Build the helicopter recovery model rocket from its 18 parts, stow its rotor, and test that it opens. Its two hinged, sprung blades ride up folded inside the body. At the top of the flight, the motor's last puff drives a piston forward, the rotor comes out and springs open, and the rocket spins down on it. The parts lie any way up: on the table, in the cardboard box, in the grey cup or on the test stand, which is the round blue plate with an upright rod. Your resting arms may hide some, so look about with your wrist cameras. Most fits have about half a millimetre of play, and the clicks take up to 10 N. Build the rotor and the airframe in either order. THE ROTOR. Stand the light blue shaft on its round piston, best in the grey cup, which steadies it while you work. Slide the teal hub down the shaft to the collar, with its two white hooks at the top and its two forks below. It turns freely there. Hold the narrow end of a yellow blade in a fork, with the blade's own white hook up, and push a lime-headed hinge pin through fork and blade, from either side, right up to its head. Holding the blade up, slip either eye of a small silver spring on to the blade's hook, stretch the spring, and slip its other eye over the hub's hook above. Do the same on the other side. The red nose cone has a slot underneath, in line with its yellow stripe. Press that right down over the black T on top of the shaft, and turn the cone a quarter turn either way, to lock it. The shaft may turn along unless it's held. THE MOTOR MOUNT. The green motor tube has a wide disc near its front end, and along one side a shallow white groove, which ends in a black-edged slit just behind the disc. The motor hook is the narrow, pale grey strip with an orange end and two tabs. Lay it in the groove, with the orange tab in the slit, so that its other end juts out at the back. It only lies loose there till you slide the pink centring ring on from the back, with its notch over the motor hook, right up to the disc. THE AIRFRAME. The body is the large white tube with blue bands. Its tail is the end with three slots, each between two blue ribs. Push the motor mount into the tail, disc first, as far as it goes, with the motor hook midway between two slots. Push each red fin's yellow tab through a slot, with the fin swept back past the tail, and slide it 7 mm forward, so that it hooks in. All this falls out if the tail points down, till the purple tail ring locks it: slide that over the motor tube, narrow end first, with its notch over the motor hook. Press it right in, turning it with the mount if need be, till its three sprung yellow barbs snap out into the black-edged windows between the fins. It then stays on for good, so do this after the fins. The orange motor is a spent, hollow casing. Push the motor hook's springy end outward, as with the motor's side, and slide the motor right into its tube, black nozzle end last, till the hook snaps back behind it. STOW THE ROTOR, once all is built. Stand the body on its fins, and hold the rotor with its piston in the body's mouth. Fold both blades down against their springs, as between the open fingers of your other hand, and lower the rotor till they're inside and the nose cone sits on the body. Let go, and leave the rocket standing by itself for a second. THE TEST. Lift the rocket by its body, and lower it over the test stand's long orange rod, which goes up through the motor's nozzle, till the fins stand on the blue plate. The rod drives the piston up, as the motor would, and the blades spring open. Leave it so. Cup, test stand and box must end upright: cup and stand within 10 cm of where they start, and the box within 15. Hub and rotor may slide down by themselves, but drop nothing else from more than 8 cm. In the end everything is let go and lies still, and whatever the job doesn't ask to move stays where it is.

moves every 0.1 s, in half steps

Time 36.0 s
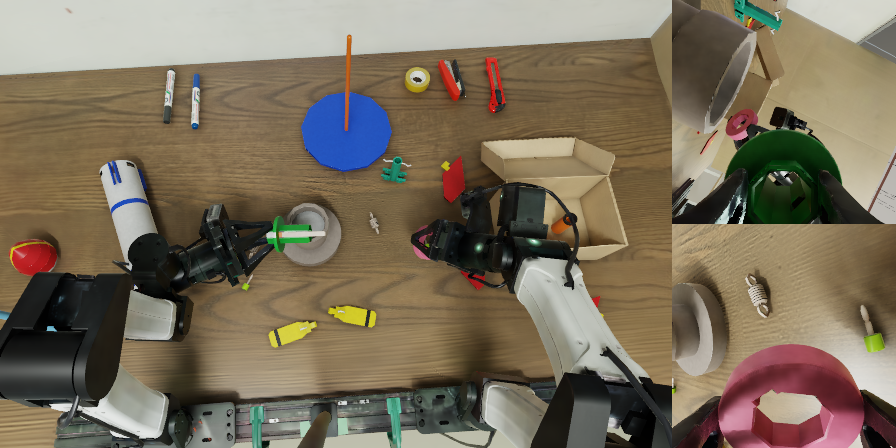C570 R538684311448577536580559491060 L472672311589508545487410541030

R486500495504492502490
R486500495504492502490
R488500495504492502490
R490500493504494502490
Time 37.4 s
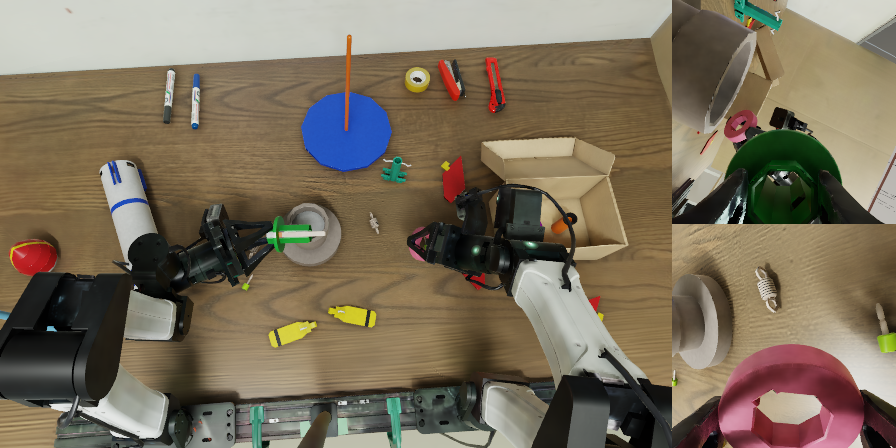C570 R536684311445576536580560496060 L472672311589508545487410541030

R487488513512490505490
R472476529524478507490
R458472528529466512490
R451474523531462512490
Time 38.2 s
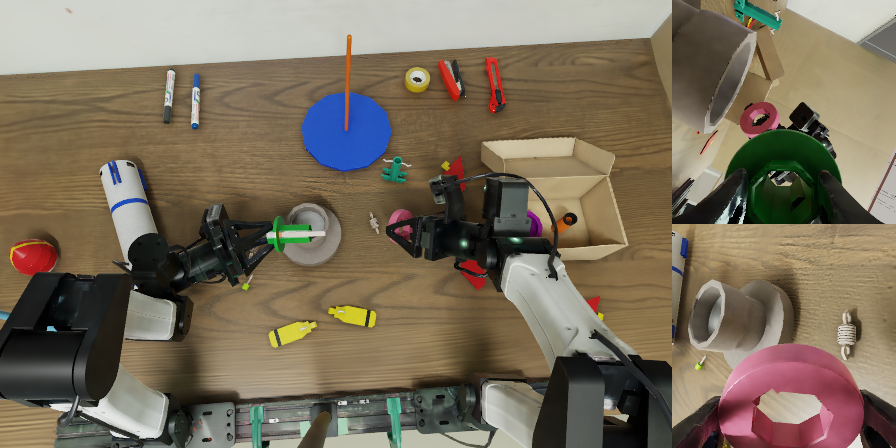C570 R524677317428558538569562538060 L472672311589508545487410541030

R452478506533460514490
R452476506535460516490
R454476502535462516490
R456478498533462516490
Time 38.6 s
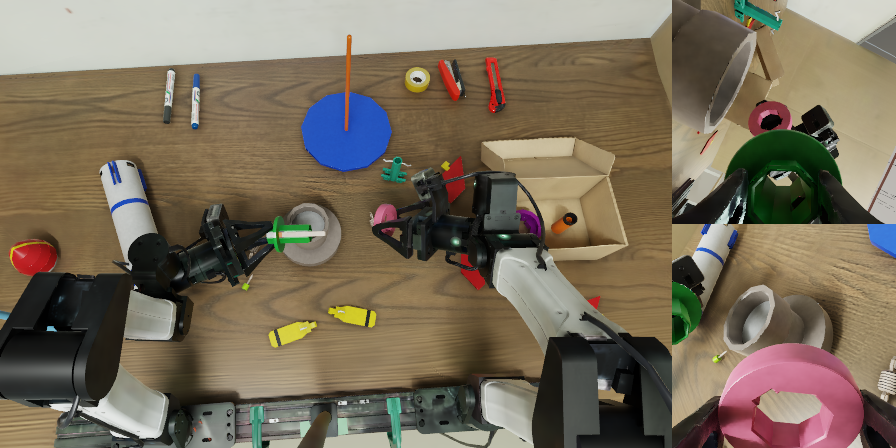C570 R517673317417545533555556562060 L472672311589508545487410541030

R456478494533462516490
R458480492533462516490
R460478490535464518490
R462478490537464518490
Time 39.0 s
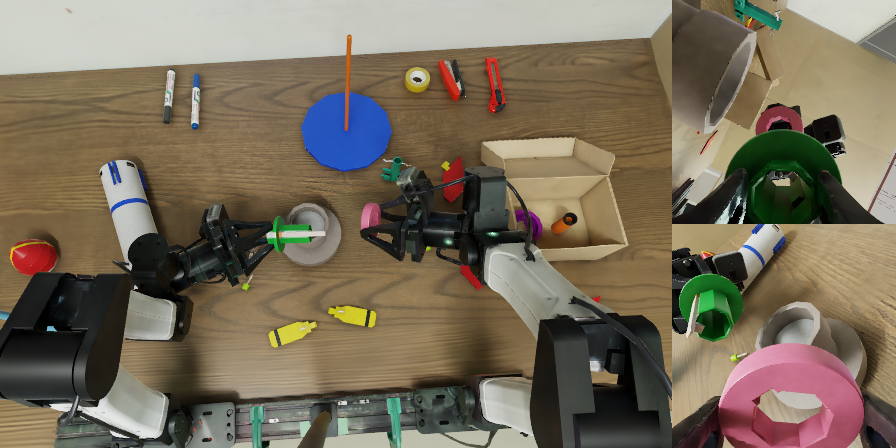C570 R510670316409533525538544581060 L472672311589508545487410541030

R463480484535464518490
R465484480533464518490
R467484478533466520490
R469486476533466520490
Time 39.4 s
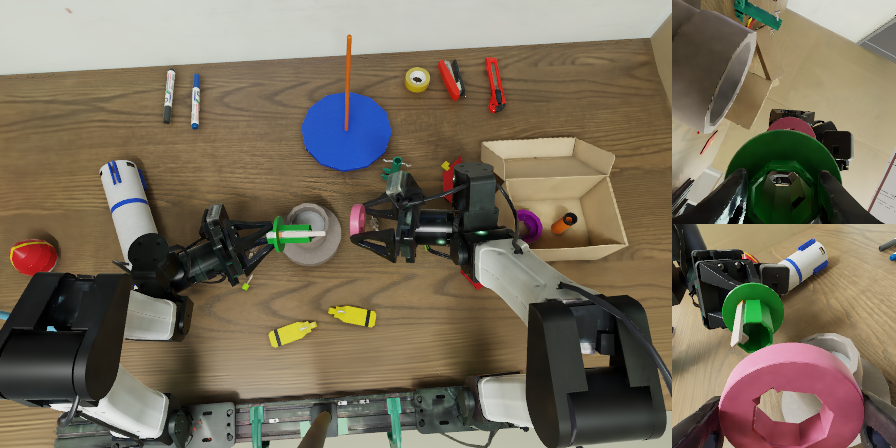C570 R505666313403520514520528594060 L472672311589508545487410541030

R479494479519476515490
R481508485508486508490
R481516489500492504490
R481526489490496501490
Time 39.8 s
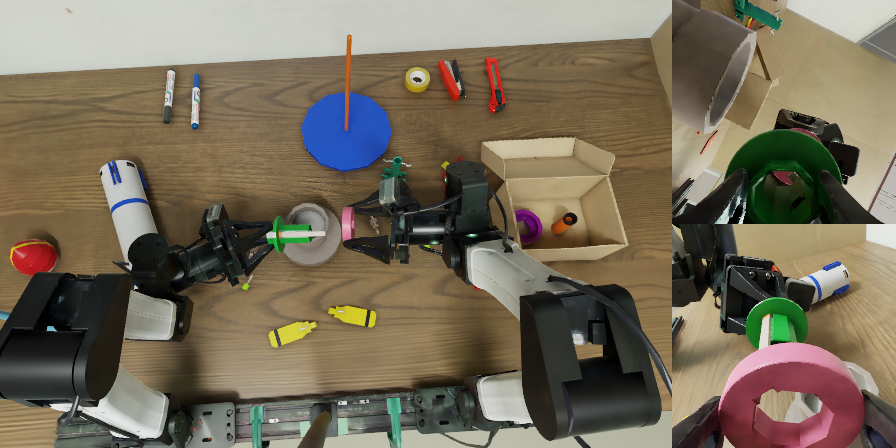C570 R501664311401514508510516598060 L472672311589508545487410541030

R484528493484500499490
R490526495482502499490
R490522497484500499490
R488520497486500499490
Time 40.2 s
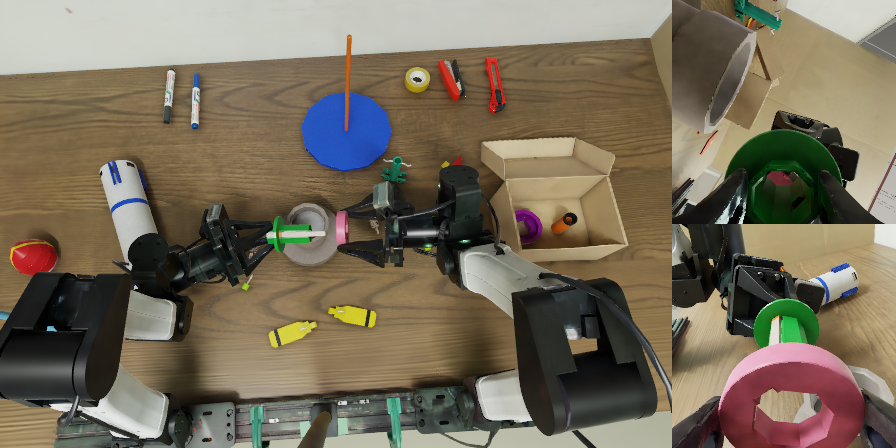C570 R499664310401512505507516598060 L472672311589508545487410541030

R488518497488500499490
R492520500486500499490
R498522502484502497490
R500522502486502497490
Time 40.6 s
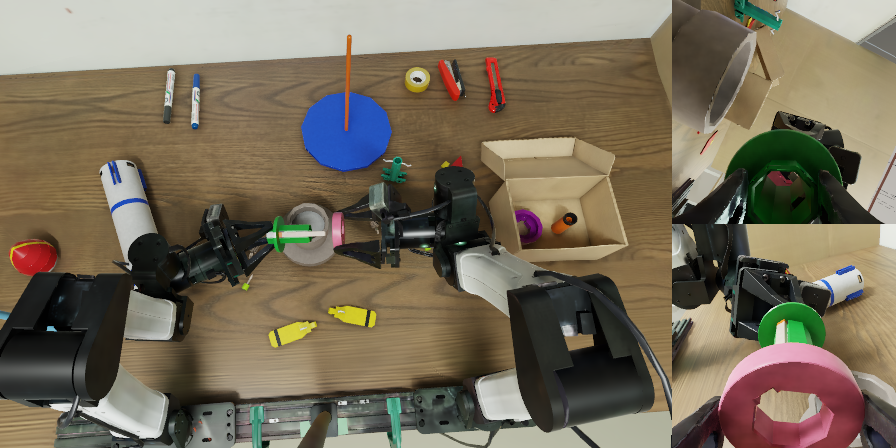C570 R498664309401512504506516599060 L472672311589508545487410541030

R500520502488502497490
R500520502488502497490
R500520504488502497490
R500516502490502497490
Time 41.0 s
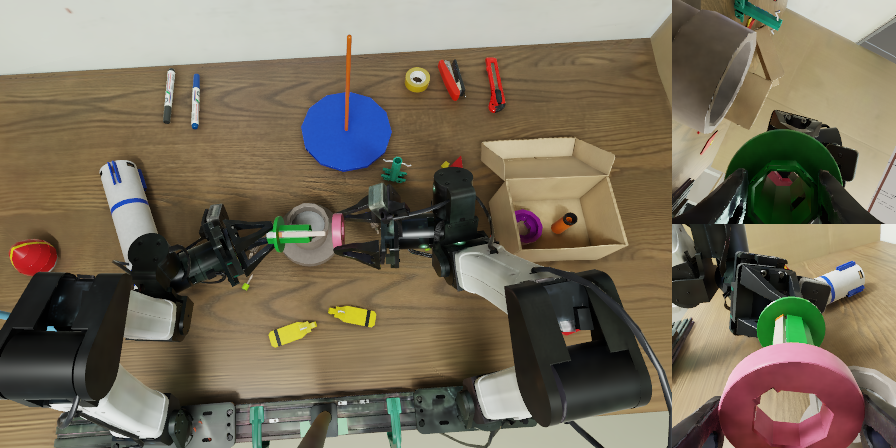C570 R497666309401512504506519598060 L472672311589508545487410541030

R500510502494502498490
R500504502
R502504504
R502502502
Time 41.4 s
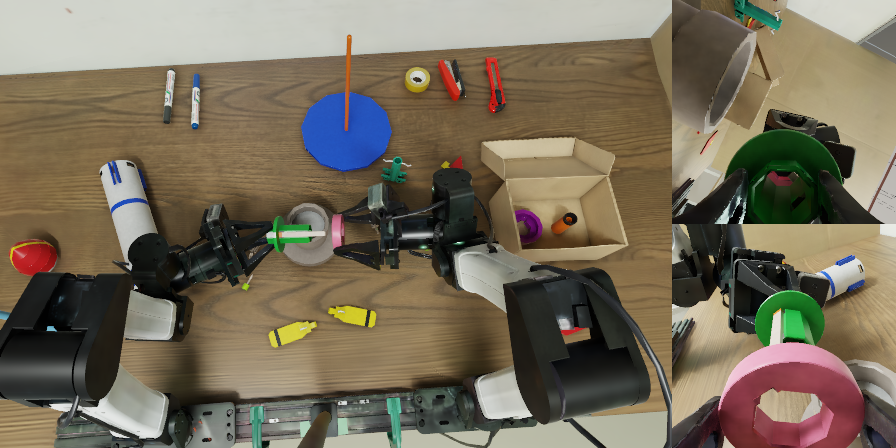C570 R497667309401513504507521597060 L472672311589508545487410541030

hold
hold
hold
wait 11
R496498504500502502490
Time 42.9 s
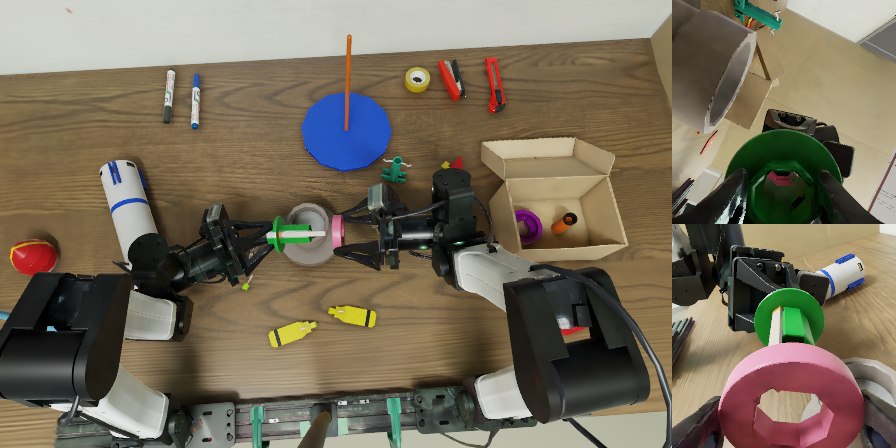C570 R497667309401513504507520598060 L472672311589508545487410541030

R490500505
R486506501494504502490
R482516495488502499490
R487522489482502499490
